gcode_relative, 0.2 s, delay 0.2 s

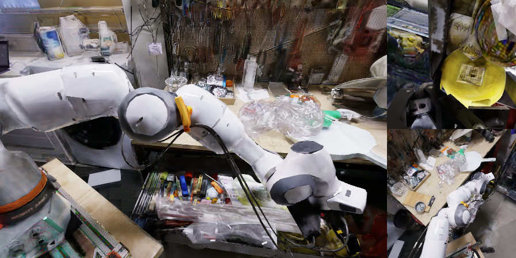R 478 -707 -159, 1 -54 -84, 80 51 -31, 77. Camera 22 -509 453, 64 48 -59, 59 -81 -2

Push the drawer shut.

G91 G1 X-0.3 Y-0.2 Z12.8 A0.0 B0.2 C-0.1 S37.2
